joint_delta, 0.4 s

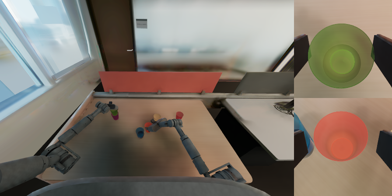R joints 125 -94 -108 -59 24 58 -27, 586 -32 102, 49 42 -77, 65 -76 0, 88. L joints -122 -83 122 -65 -3 53 -29, 763 351 159, 65 -3 -76, -5 -100 -1, 77. Base. Camera 23 2 886, 78 0 -62, 0 -100 0

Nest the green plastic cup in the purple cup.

R531481497578501458489499 L508488500559516444494496 B500500500
